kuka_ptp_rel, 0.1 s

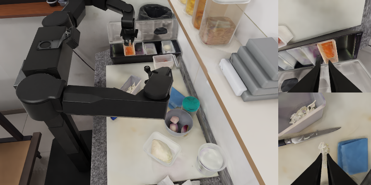R joints -84 7 110 -71 -70 45 44, 420 65 106, -13 25 -96, 92 40 -2, 11. L joints 96 -72 -108 101 47 -73 -56, 330 415 180, 4 17 -98, -96 27 0, 19. Camera 266 -625 922, 7 64 -77, 99 -12 0

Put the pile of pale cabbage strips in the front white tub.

R: PTP_REL {A1 0.25, A2 0.44, A3 -0.19, A4 -3.41, A5 -2.32, A6 -6.81, A7 1.96}
R: GRIP(4.5)
L: GRIP(19.7)
